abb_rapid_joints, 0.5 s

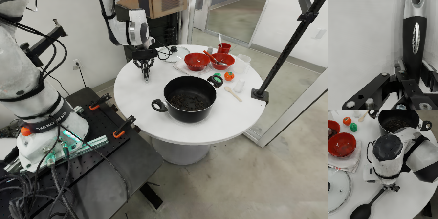R joints -1 44 17 -118 -32 157 -11, 529 191 19, -1 0 -100, -80 60 1, 26. Camera 62 -463 550, 45 48 -76, 70 -71 -4
MoveAbsJ [-0.7,43.8,17.1,-117.7,-31.6,156.6,-10.9], vmax, fine, tool0;
g_MoveTo 26.2;

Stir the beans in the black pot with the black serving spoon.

MoveAbsJ [-0.5,43.5,16.8,-118.3,-31.6,157.1,-10.6], vmax, fine, tool0;
g_MoveTo 49.5;
